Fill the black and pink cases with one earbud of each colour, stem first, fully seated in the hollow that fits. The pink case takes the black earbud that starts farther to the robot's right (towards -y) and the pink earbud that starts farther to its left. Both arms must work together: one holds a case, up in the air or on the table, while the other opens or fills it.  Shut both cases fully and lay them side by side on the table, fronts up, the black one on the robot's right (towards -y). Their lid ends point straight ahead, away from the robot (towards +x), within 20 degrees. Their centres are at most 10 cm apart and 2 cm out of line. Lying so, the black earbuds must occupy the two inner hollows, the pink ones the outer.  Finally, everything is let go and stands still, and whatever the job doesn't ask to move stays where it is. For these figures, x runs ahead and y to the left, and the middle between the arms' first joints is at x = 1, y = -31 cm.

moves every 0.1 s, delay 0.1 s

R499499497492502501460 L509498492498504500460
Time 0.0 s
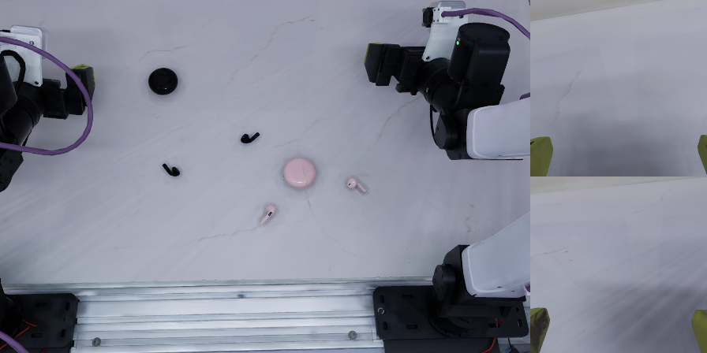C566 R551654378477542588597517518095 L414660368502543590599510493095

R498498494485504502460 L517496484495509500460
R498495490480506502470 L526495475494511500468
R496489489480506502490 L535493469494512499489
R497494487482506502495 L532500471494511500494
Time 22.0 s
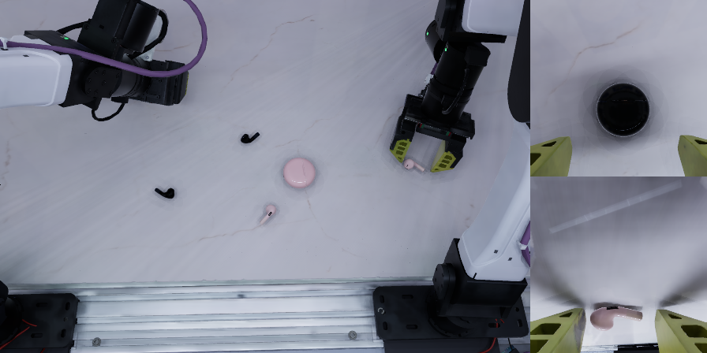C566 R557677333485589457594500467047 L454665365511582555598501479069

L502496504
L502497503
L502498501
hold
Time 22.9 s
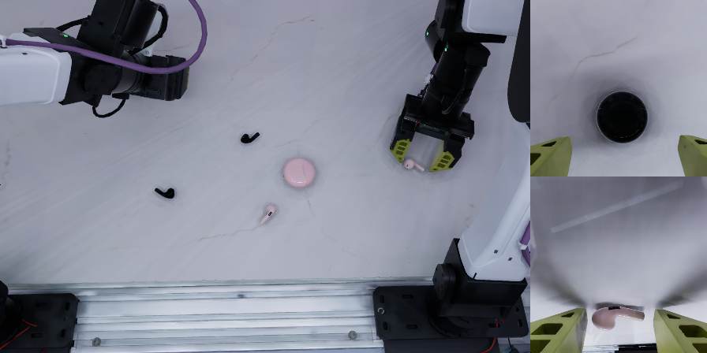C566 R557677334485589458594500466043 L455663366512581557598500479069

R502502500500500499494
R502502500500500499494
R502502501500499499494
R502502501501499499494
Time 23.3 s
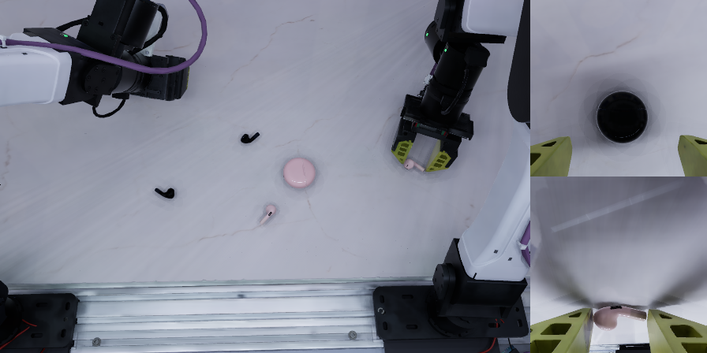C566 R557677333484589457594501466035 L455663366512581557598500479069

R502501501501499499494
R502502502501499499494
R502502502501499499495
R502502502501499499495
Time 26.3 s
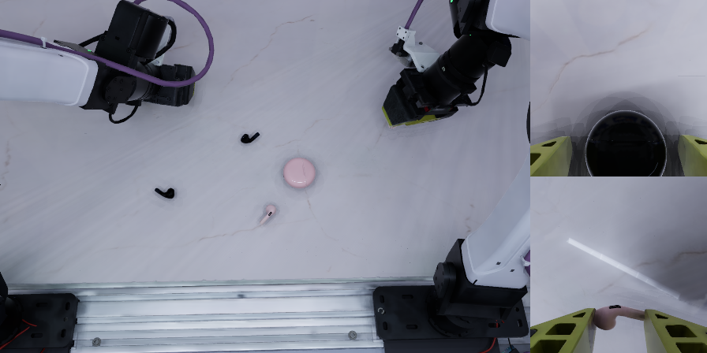C566 R548668351458590496583541538032 L455675371511581557598500480069

R492484544527481515500
R492486543526481515500
R491485544527481514500
R491484544528481515500
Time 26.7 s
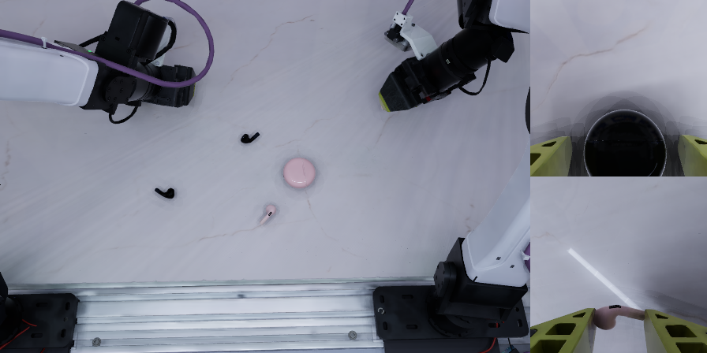C566 R545668358447585502571543555032 L455676371512581557598500480069

R492484543529481515500
R493485542529482515500
R493485541529482515500
R493485540529482515500
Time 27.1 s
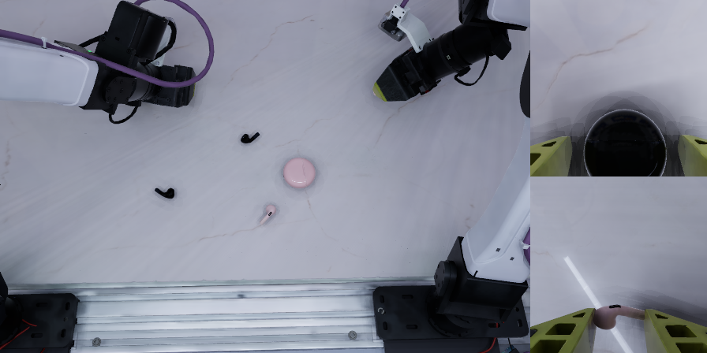C566 R542669366434575507553539575032 L455676371512581557598500480069

R493486540529481515500
R494487537528481516500
R495488534528482516500
R495489529528482516500
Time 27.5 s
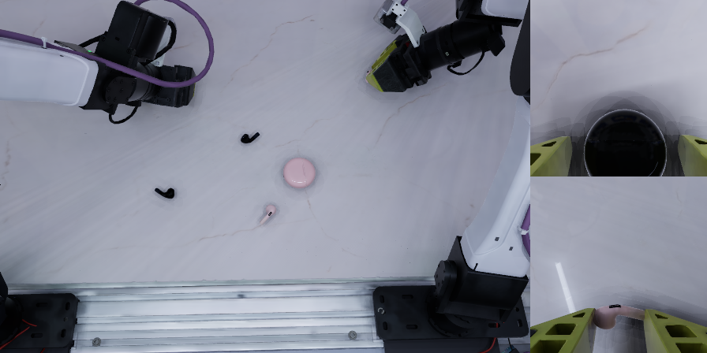C566 R540671373425566508536530588032 L455676371512581557598500480069

R496489524526483516500
R497486518521487513500
R499489513518488511500
R500491508515490510500
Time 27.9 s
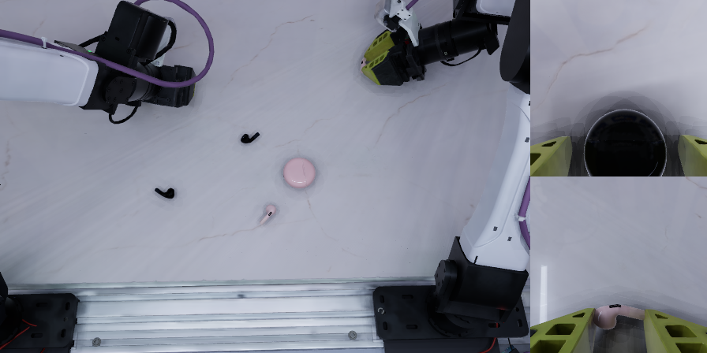C566 R538673379416554508517513598032 L455676371512581557598500480069

R501493508514490510500
R502494506511492509500
R503494504508495506500
R503493503505497504500
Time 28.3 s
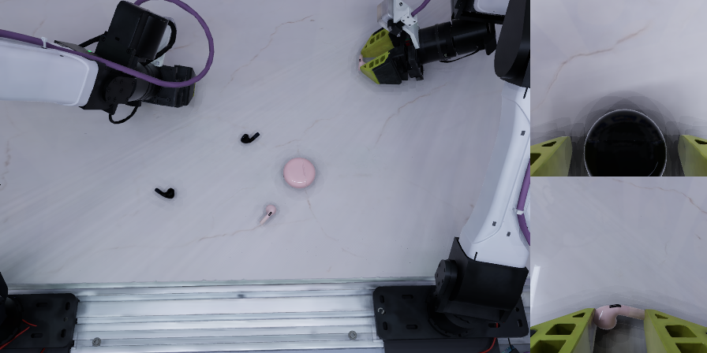C566 R538673380412547506509505600032 L455676371512581557598500480069

R504495502503499503500
R504497502
R504499502
R504501503
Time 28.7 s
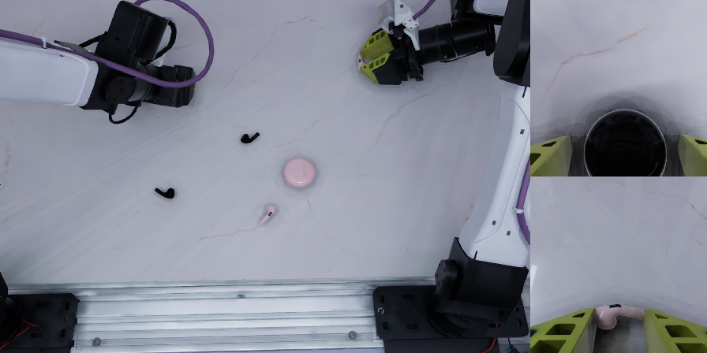C566 R538673380411545505507502600032 L455676371512581557598500480069

R504501502
R505501503
R505501503
R505501502
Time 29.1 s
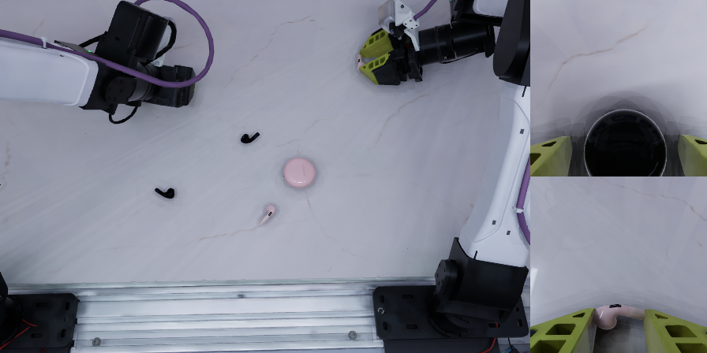C566 R537673380410544505507502600032 L455676371512581557598500480069

R505501503
R505501502
R505501503
R505501502
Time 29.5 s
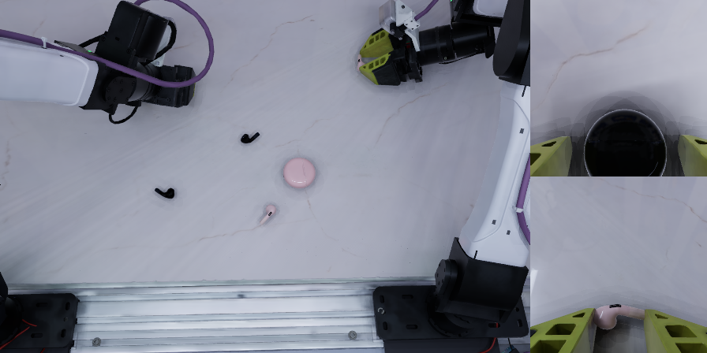C566 R537673380410543505507502600032 L455676371512581557598500480069

R505501502
R504501501
R503501501
R502501501
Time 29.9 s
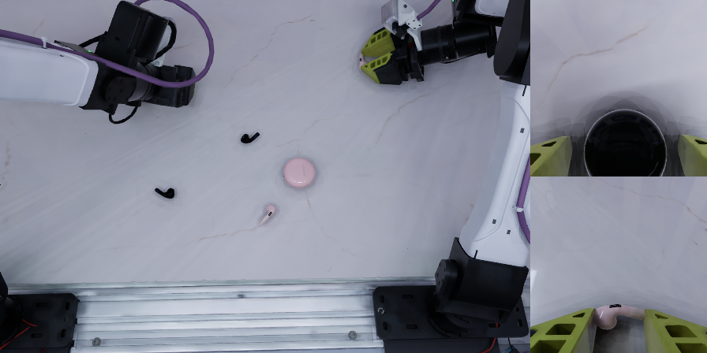C566 R538673380410543506507502600032 L455676371512581557598500480069

hold
hold
hold
hold
L500500499500499500460
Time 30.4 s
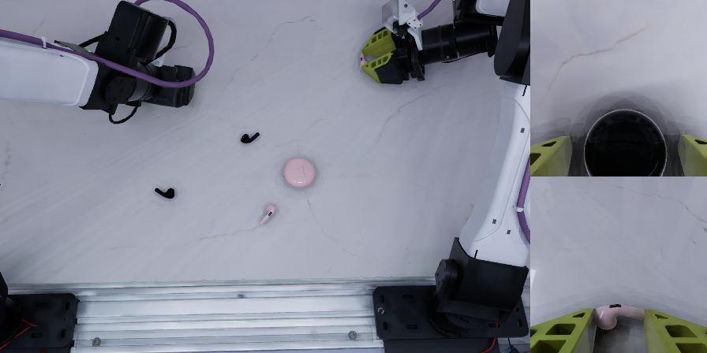C566 R538673381410543506507501600032 L455676371512581557598500480069

L500500499500499500460
L500500499500500500460
L500500499500500500460
L500500499500500500460
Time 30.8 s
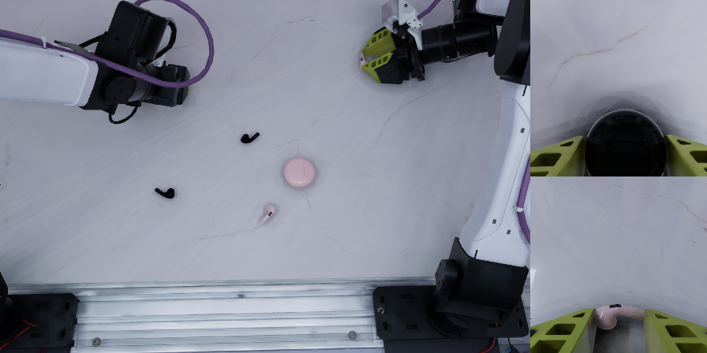C566 R538673381410543506507501600032 L455676371512581557598500480049

L501500499500500500460
hold
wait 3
R500501499500500499514
R500500499500500499511
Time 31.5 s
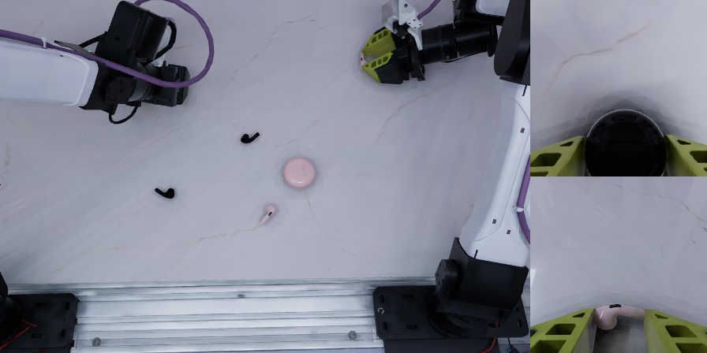C566 R538673381410543506507501600035 L455676371512581557598500480049

R500500500500500500506
hold
hold
hold
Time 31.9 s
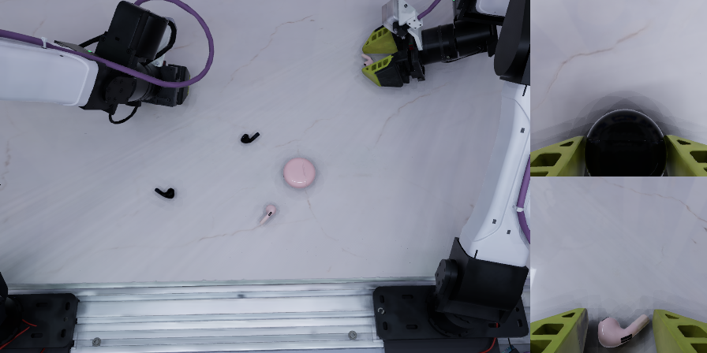C566 R539673380410543506507501600044 L455676371512581557598500480049

R501491500
R503482500
R500473494502495494500
R496465487504491488500
R488460476507487485500
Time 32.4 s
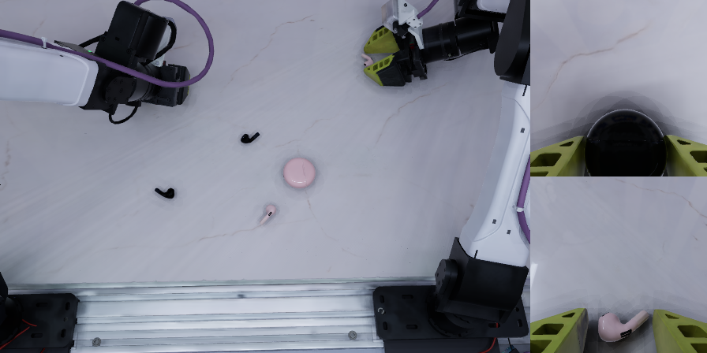C566 R540673380412548504505501600044 L455676371512581557598500480049

R480455467509485484500
R477459471508487491500
R474465467507488492500
R475472464506488492500
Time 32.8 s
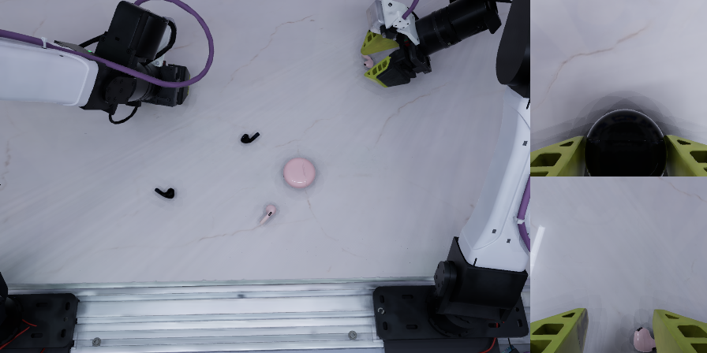C566 R536667372424565496489494599044 L455676371512581557598500480050

R476475463506489493500
R472472466509488493495
R471472467511489493495
R472475467510489493494
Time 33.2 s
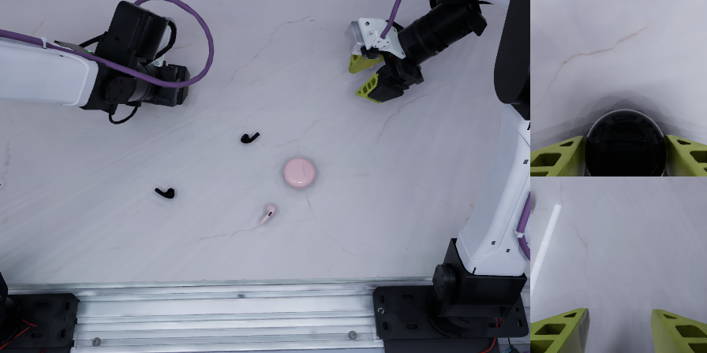C566 R532665361433573488477495597040 L455676371512581557598500480050

R472477467511489493494
R472479467510490492494
R473482465509491493494
R471482465509491493495
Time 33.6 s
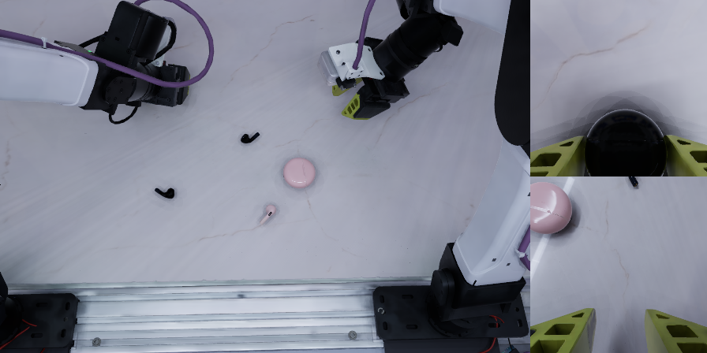C566 R525663349445582485462492592032 L455676371512581557598500480050

R472484465509491493500
R472485465509492493500
R472487464509492493500
R473488463509492492500
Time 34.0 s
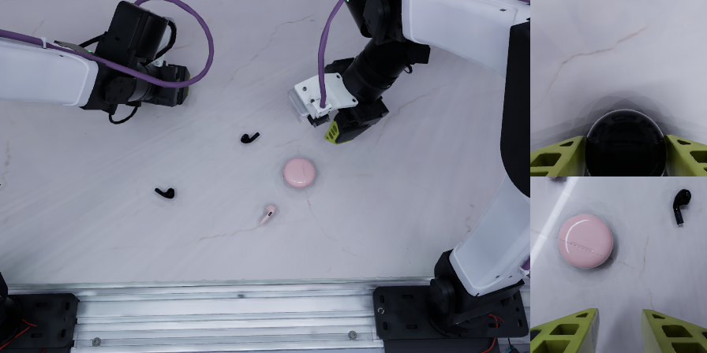C566 R518662335461591484448492585029 L455676371512581557598500480050

R475489466508493493500
R475491466508493493500
R476492466508493492500
R478493469508493494500
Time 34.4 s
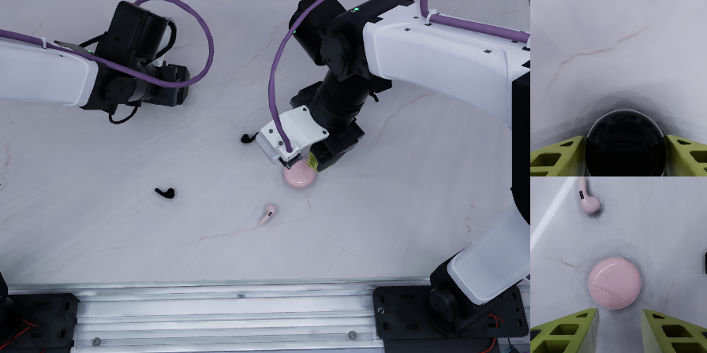C566 R512663325474596486437494578029 L455676371512581557598500480050

R481493472507494494500
R486494476506496495500
R487494478505496496500
R489494480504497497500
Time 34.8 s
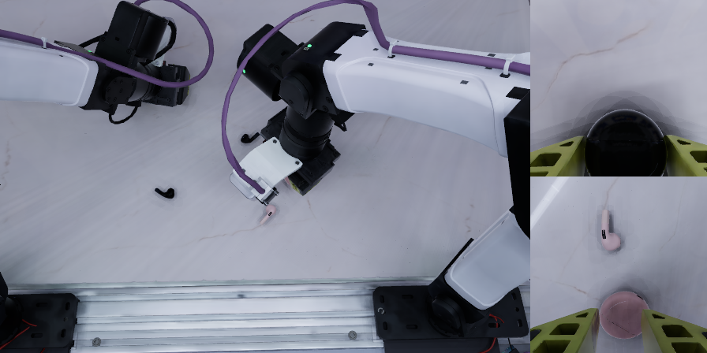C566 R506664317488599492428496569029 L455676371512581557598500480050

R492494483502498498500
R493495485501498498500
R494497486501497497500
R494498486500496496500
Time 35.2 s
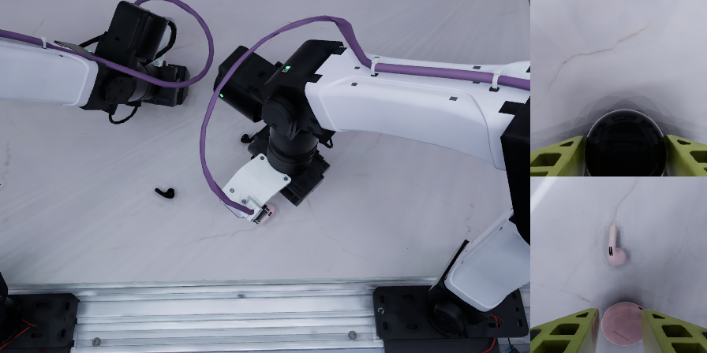C566 R505664314493600497425497567029 L455676371512581557598500480050

R493498486500495496500
R492497488501495497500
R492496489500496498500
R494494490
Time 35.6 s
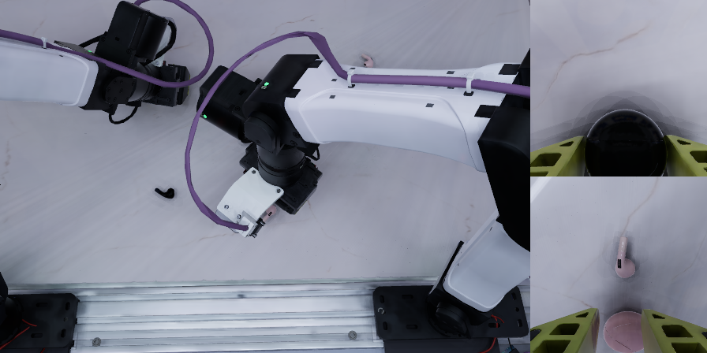C566 R505666312500600499421501562029 L455676371512581557598500480050

R495493492
R496492492498501503500
R495492492498501503500
R494492491498501503500
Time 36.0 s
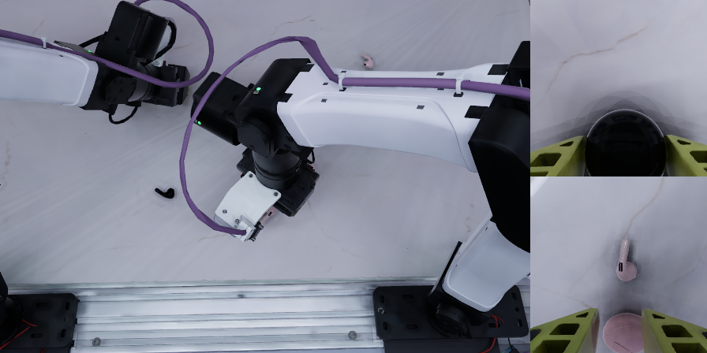C566 R505667312502600500421502561029 L455676371512581557598500480050

R495492492498500503500
R496493495498500503500
R497494497498500503500
R497494497499500503500
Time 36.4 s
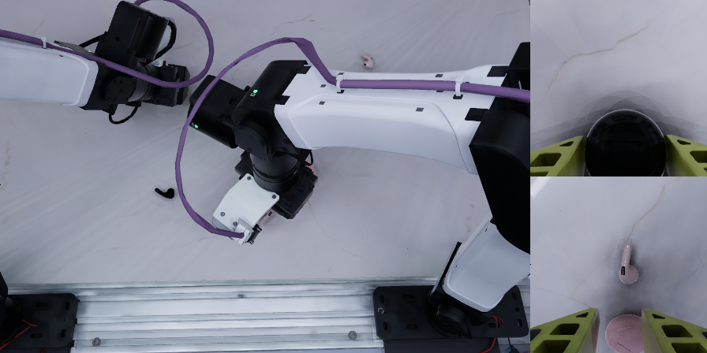C566 R504666311503600499421503561029 L455676371512581557598500480050

R497495498499500503500
R498497498
R498499499
hold
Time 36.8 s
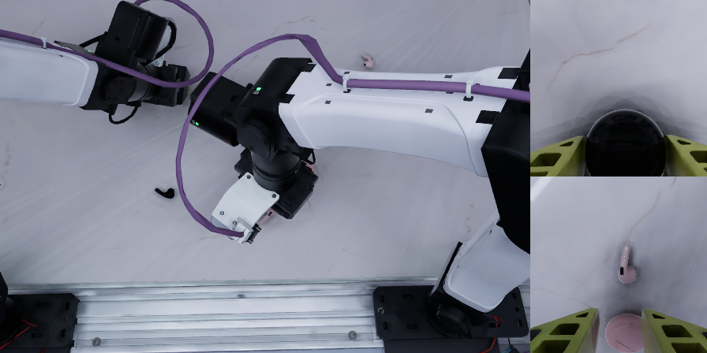C566 R504665310501600499421501561029 L455676371512581557598500480050

hold
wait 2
R497510500
R494517499
R492523499500499500500
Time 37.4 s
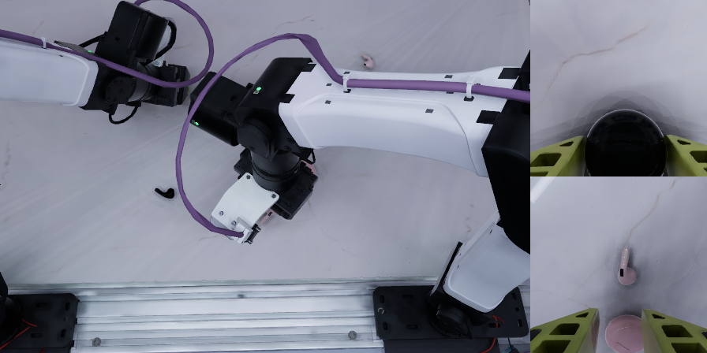C566 R503665310500600498421501561029 L455676371512581557598500480050

R493523499
R497526499
R500526498
R502527497
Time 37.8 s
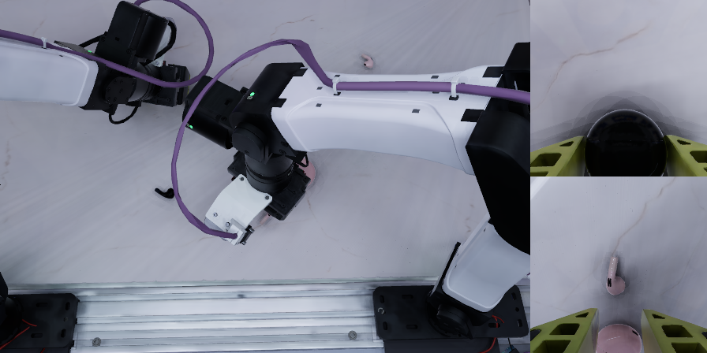C566 R501667310498600499420499561029 L455676371512581557598500480050

R502526497
R502525497
R502524497
R502524497
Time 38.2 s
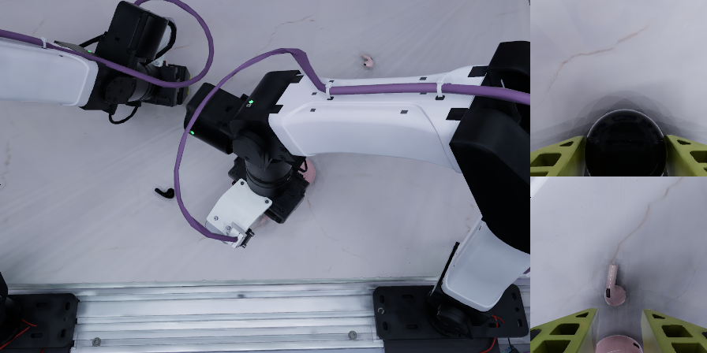C566 R501671310498600499420499561029 L455676371512581557598500480050

R503523497
R503520497
R503518496
R504517496
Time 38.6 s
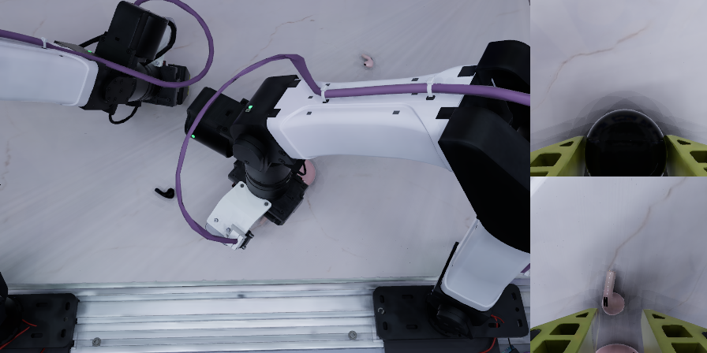C566 R500672311498600499420499561029 L455676371512581557598500480050

R504517496
R505517496499500497500
R505516496499500497500
R504513496
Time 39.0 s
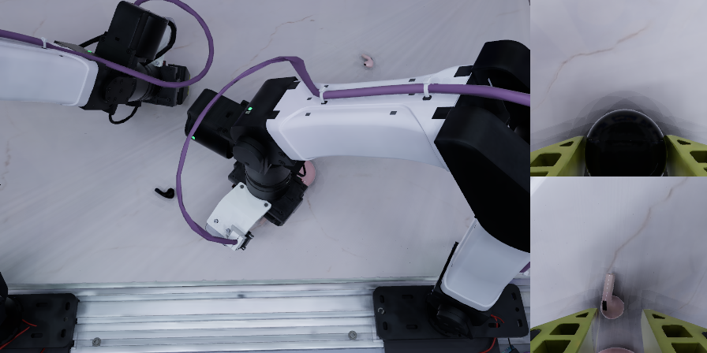C566 R501675310499600499420500561029 L455676371512581557598500480050

R501507499
R499502501
hold
hold
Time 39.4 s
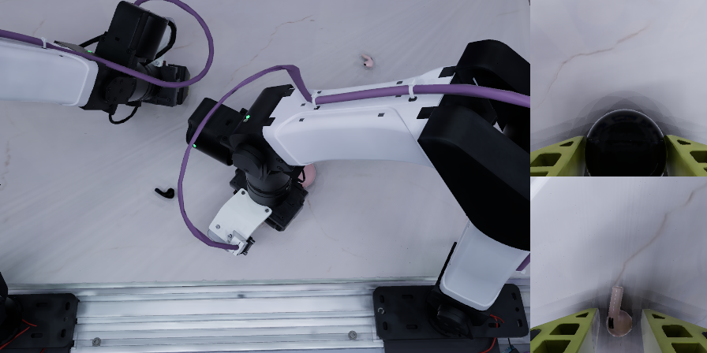C566 R501676310500600498420501561029 L455676371512581557598500480050

hold
R502500500
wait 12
R501500500500500500495
R501500500500500500495
R501500500500500500494
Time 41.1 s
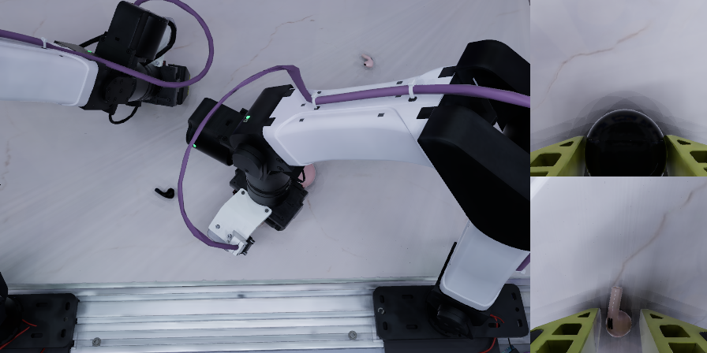C566 R501676309500600498420501561026 L455676371512581557598500480050

R500500500500500500494
R500500500500500500494
R500500500500500500494
R500500500500500500494
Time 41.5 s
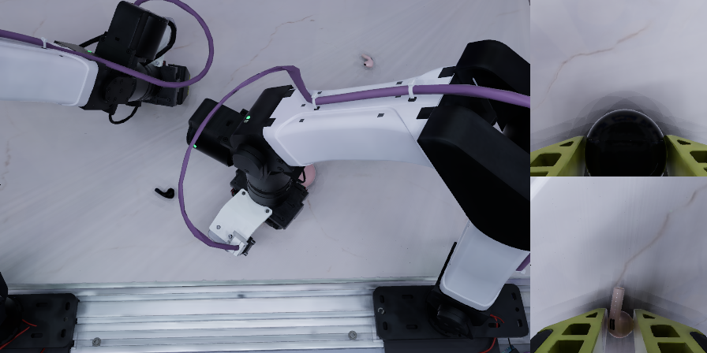C566 R501677309500600498420501561016 L455676371512581557598500480050

R500500500500500500494
R500500500500500500495
R500500500500500500495
R500500500500500500495
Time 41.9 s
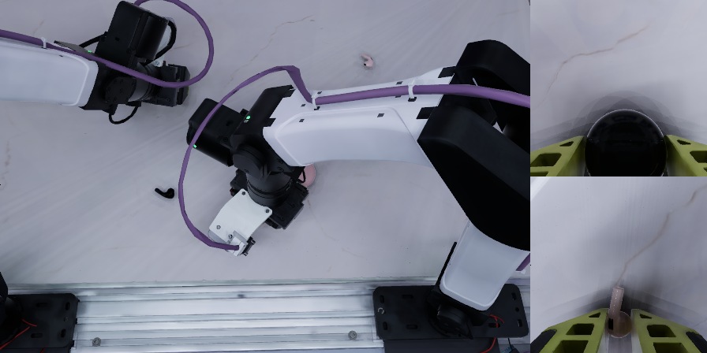C566 R501677309500600498420501561015 L455676371512581557598500480050

R500500500500500500507
hold
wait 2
R499487501500506500500
R498475501500512500500
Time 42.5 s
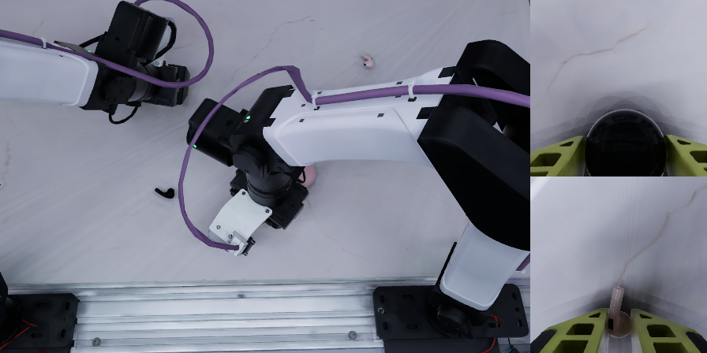C566 R502677309500600498421501561015 L455676371512581557598500480050

R494468502500519500500
R487463505501524502500
R484467505502526503500
R485473504502527503500
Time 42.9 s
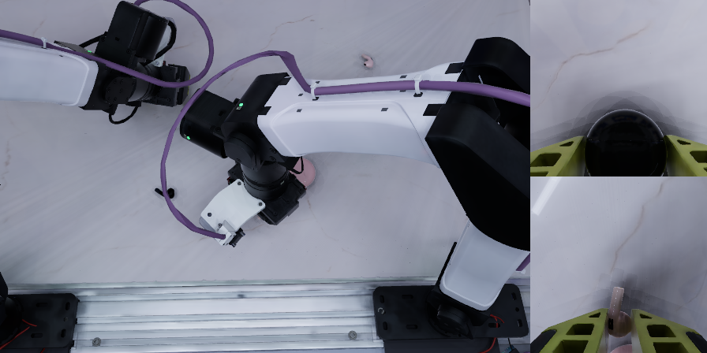C566 R500671310502600497432503573015 L455676371512581557598500480050

R486482503501528502500
R485488504501529502500
R483497504501529502500
R483506504501529501500
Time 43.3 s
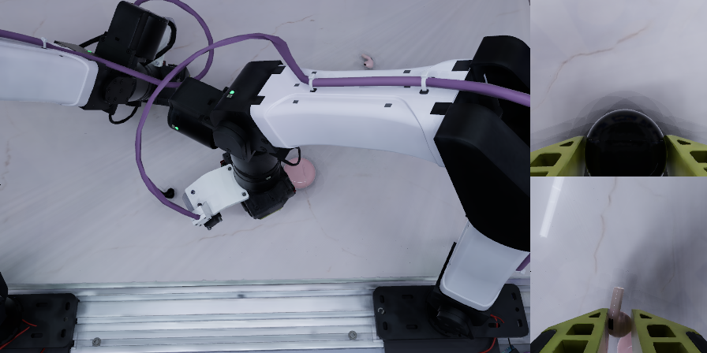C566 R496668311501600498456502590015 L455676371512581557598500480050

R485512504501525501500
R484512506502521503500
R482509507503517505500
R483508507503513506500
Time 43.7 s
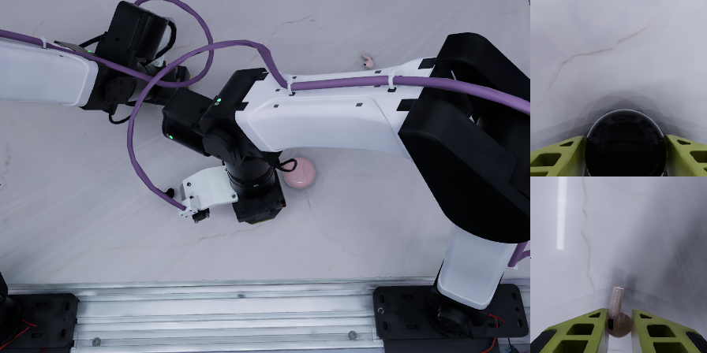C566 R495672310504600497475504597015 L455676371512581557598500480050

R485509505503510505500
R488509504502508504500
R490509503502505503500
R491508503501503503500
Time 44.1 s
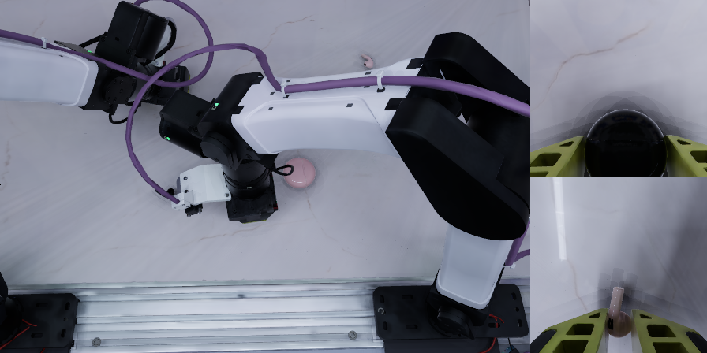C566 R493674311502600498484503599015 L455676371512581557598500480050

R491508503501502503500
R491508503501501503500
R492506503501501503500
R492504502501501503500
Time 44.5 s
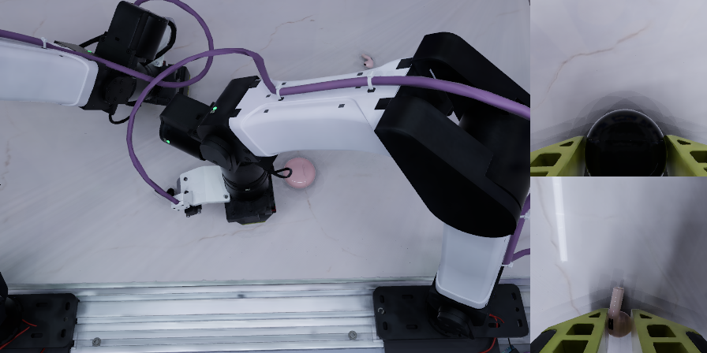C566 R493676311502600498486503599015 L455676371512581557598500480050

R493503502502501503500
R493503503502501503500
R493503503502501503500
R492503502501500504500
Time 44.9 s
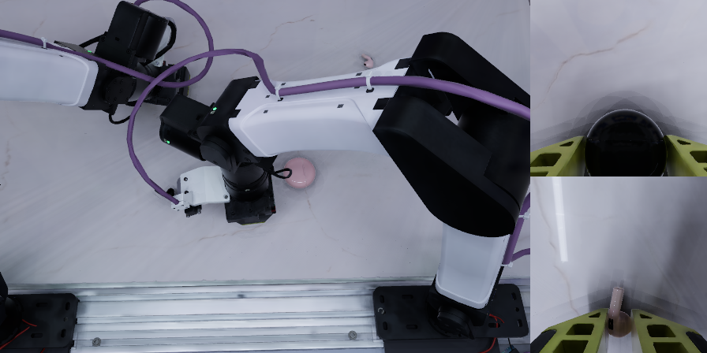C566 R493677311502600498486503599015 L455676371512581557598500480050

R492502502501500504500
R494502502501500503500
R494502502
R494502502501500503514
R494502502501500503511
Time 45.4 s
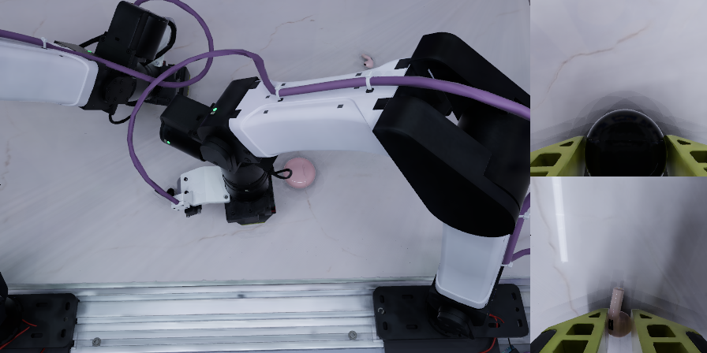C566 R493677311502600498486503599017 L455676371512581557598500480050

R494502503502500503507
R494502505502501503500
R494502505502501503500
R494502505502501503500
R494492505502500503500
R494482505502500503500
R494473508504507507500
R493464510507514512500
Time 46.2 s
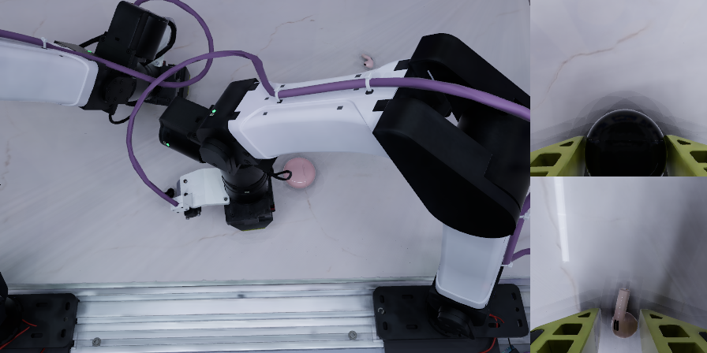C566 R493676310502600497487503599026 L455676371512581557598500480050

R494459515509520516500
R496460517510523518500
R498469522510524517500
R498476525510525517500
